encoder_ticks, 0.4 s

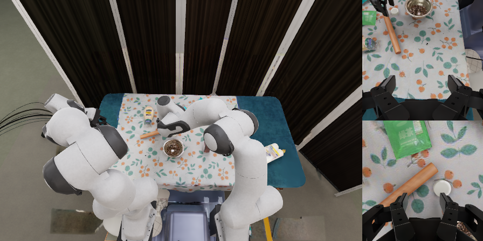R joints 23 32 16 -110 -22 144 24, 503 145 71, 10 -2 -100, -25 -97 -1, 54. L joints 24 -6 19 -136 -22 108 95, 346 457 232, 2 -50 -86, -100 -5 0, 85. Camera -169 35 1176, 56 2 -83, 6 -100 2
2312,2417,2233,794,1797,3683,2316,54,2323,1977,2261,506,1800,3275,3134,85

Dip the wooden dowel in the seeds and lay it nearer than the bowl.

2432,2425,2159,856,1776,3603,2598,54,2323,1977,2261,506,1800,3275,3134,85
